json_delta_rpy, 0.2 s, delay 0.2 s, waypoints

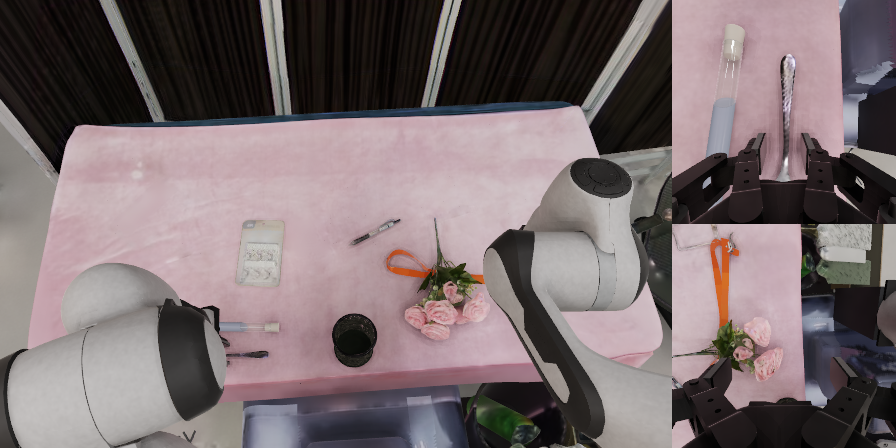R 327 -248 293, -3 1 -100, -100 0 3, 85. L 286 309 23, 4 -36 -93, -100 -8 -1, 32. Camera -13 54 1158, 47 1 -88, 0 -100 -1

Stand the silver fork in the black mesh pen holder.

{"left": {"position": {"x": -0.8, "y": 0.0, "z": -1.2}, "rotation": {"roll": 0.0, "pitch": 0.2, "yaw": -0.2}, "grip": 0.00}}
